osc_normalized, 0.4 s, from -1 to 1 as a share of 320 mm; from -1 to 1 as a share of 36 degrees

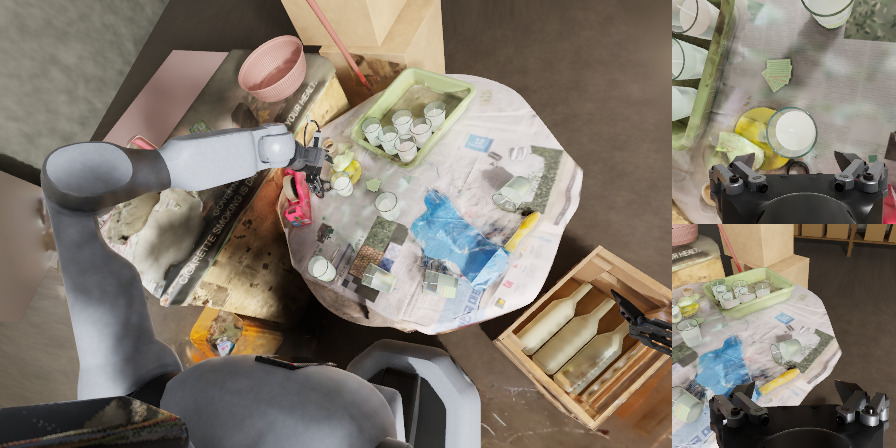R 299 -458 307, 76 29 -58, 35 -94 0, 90. L 626 189 135, 28 -1 -96, -94 18 -28, 89. Camera 151 -217 868, 36 40 -84, 17 -91 -37

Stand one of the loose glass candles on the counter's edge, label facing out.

[0.000, 0.000, 0.000, 0.000, 0.000, 0.000, -1.00, 0.006, -0.010, -0.043, -0.080, 0.116, 0.173, -1.00]
